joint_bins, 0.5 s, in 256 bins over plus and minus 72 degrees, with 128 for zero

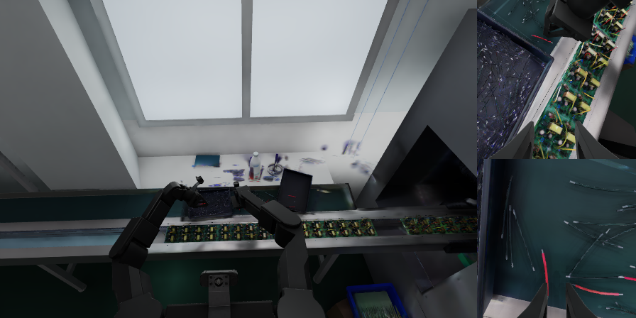R joints -67 8 84 -45 -78 -21 65, 611 -74 28, 16 4 -99, 27 -96 1, 14. L joints 58 -27 -50 59 85 -34 -73, 558 105 155, 4 -70 -72, -80 -45 39, 33. Camera -109 -54 1141, 70 -1 -72, -3 -100 -2

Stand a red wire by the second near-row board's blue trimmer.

128 128 128 128 128 128 128 34 128 128 128 128 128 128 128 86
